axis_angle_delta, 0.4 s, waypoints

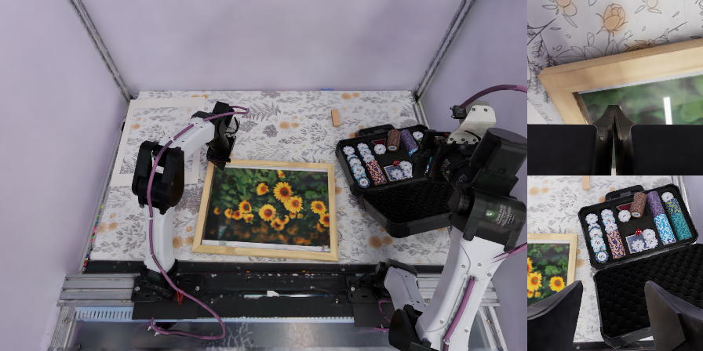R 208 -335 376, 88 -4 -46, -5 -100 -2, 61. L 402 173 33, 21 -5 -98, -26 -97 0, 0. Camera -176 8 954, 50 2 -86, 1 -100 -2

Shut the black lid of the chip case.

right position: 0.0 0.0 0.0; gripper: 6.0
left position: -1.0 0.3 1.4; rotation: 0.31 0.92 0.24 2.0
